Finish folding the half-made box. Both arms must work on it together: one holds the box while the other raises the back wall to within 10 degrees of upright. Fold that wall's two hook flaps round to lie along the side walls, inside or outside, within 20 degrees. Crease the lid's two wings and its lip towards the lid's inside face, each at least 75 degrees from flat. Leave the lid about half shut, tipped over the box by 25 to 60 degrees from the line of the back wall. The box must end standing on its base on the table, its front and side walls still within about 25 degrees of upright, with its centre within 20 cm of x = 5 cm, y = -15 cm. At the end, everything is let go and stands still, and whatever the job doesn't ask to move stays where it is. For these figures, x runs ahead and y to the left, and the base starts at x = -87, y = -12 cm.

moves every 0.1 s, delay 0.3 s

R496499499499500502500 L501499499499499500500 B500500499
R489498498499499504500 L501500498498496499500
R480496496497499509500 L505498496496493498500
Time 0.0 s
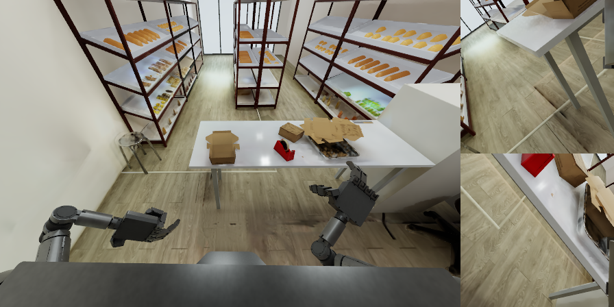C545 R618653351492573568400497491162e614624249 L400680329473535590596506526168e387628247 E500545

R473495494496499512500 L507497494495491498500
R466491492495499517500 L510496493494488497500
R461488491493499522500 L512495490491486496500
R457482491492499527500 L516493488490484496500
R456479490491499530500 L518492487489481495500
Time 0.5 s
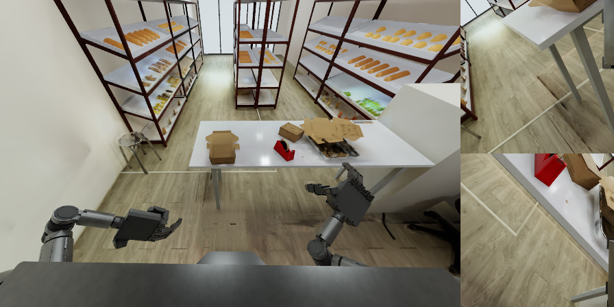C545 R609651349480574564402482491162e613625247 L403678328465541584593506536168e391629246 E500545

R459473492490498535500 L522490485488479495500
R463470493488498538500 L524489483487478495500
R471470496488499539500 L526488483487477494500
R475469499488499543500 L529487482486475494500
R484473502488499543500 L532485482486475494500
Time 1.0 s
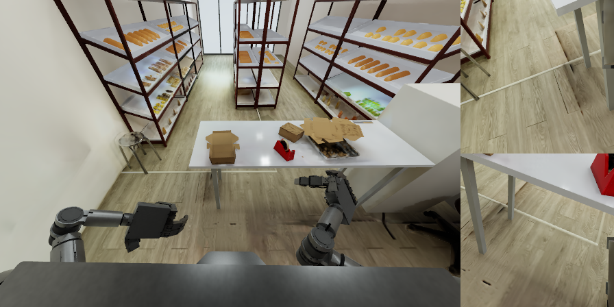C545 R588642345440563550427432499162e605626243 L412674320444559558577511564168e407628244 E500545

R491477505488499543500e494493534 L534484483486476493500
R497486507488500541500e507494532 L534483485487477494500e524489492
R502492509489500538500 L534483485487477494500e518490491
R504502508490500534500 L533483487488480495500
R503507507491500531500 L532483489489481495500
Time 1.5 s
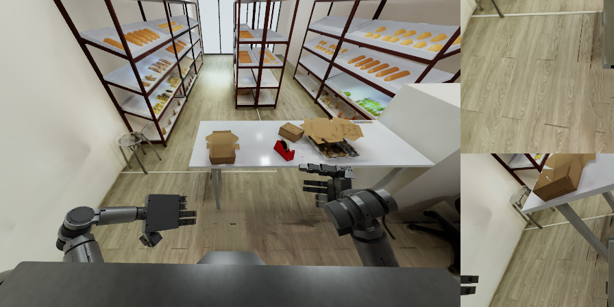C545 R578631344408510538498402521162e595624254 L428665311435575510542525587168e428622242 E500545

R502512505492500526500e516502503 L530484491490483495500e514490496
R501514506493500522500e517503499 L528486492491485496500e501498497
R501515504495500517500 L521489496494489498500
R499514503496500514500 L518491497495491498500
R499510501497500509500 L513494497496493498500e494504502
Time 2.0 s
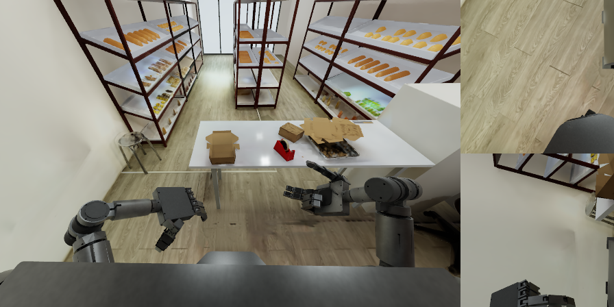C545 R577635348416464540551423538162e600623260 L445657304446578469511543590168e438616239 E500545

R500506501498500505500 L509496498497496499500e489507503
L503500499
hold
hold
hold
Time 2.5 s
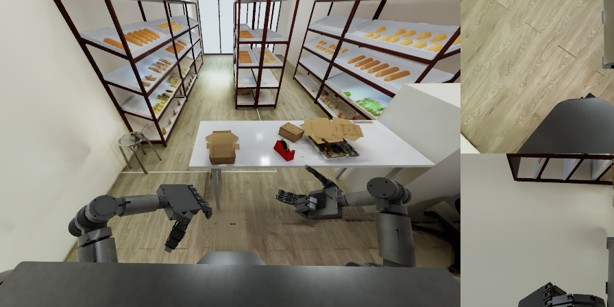C545 R577641348424451544565438543162e603624260 L451652303452577457501549587168e437616240 E500545

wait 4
B504498502
B509497504
B514495506
B517493507
B519492508
B519492508
B519492508
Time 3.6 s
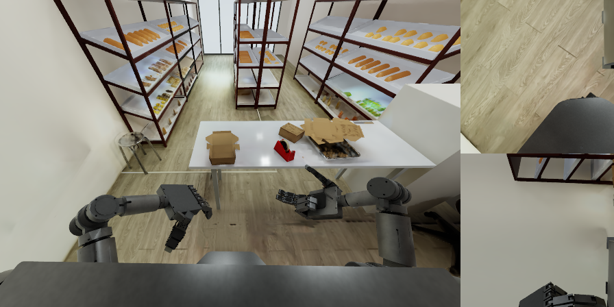C545 R577641349424451543565438543162e603624261 L452653303452576457500549587168e437616241 E500545

B519492508
B519492508
B519492509
B519492509
B519492509
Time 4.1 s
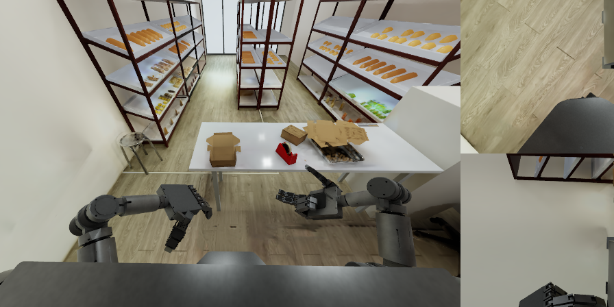C544 R576640347424451543565438543162e602624259 L450652301452576457501549587168e435616239 E500545

B519492509
B519492508
B519492508
B518492508
B518492508
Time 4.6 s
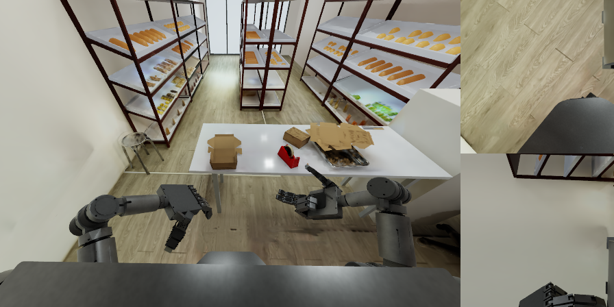C544 R576636349424451543565438543162e602619261 L450648302452576457500549587168e436611240 E500545

B518492509
B519492509
B519492509
B519492509
B519492508
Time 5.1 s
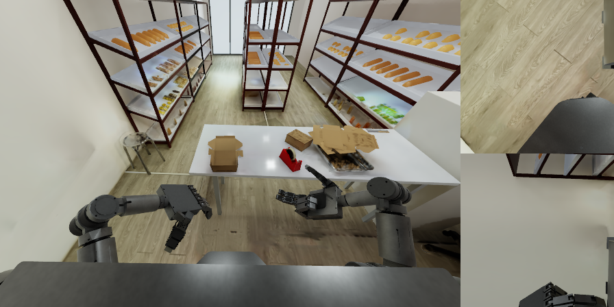C544 R574641348424451543565437543162e600624260 L449653302452576457500549587168e434617240 E500545

B519492508
B519492508
B519492508
B519492509
B519492509
